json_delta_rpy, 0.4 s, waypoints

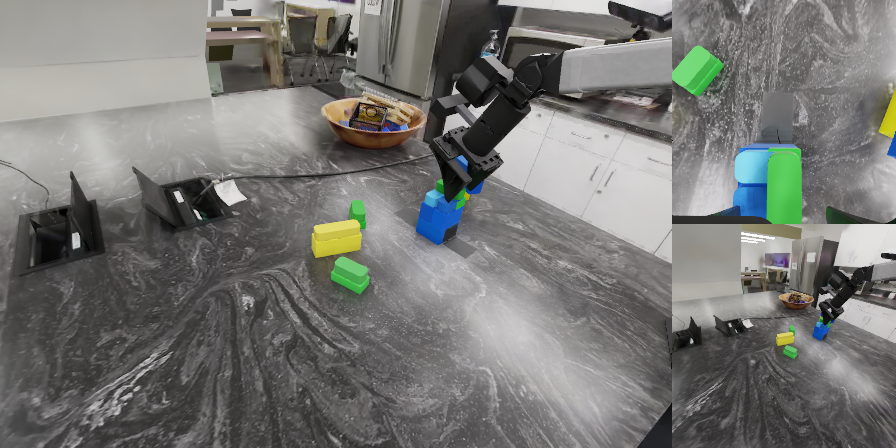R 419 -99 113, 43 -14 -89, -28 -96 1, 74. Camera 298 563 454, 43 -69 -58, -83 -56 5

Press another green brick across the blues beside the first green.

{"arm": {"position": {"x": 2.5, "y": 48.1, "z": 41.2}, "rotation": {"roll": 0.2, "pitch": -0.9, "yaw": 2.2}, "grip": 0.99}}
